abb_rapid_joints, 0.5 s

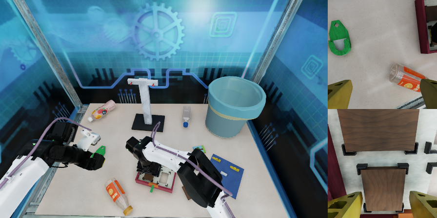R joints 51 126 98 -62 2 65, 265 23 37, 2 -1 -100, -24 -97 1, 50. L joints -4 69 63 -63 13 13, 256 247 190, 34 -24 -91, -36 -93 11, 76. Camera -42 -63 807, 69 3 -72, 2 -100 -1
T_ROB_R: MoveAbsJ [51.3,126.4,98.4,-61.7,1.7,65.3], vmax, fine, tool0;
T_ROB_R: g_MoveTo 50.4;
T_ROB_L: MoveAbsJ [-4.4,68.7,63.5,-62.8,13.0,12.5], vmax, fine, tool0;
T_ROB_L: g_MoveTo 75.6;

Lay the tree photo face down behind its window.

T_ROB_R: MoveAbsJ [43.1,110.9,87.0,-57.9,8.4,49.8], vmax, fine, tool0;
T_ROB_R: g_MoveTo 59.9;
T_ROB_L: g_MoveTo 75.3;
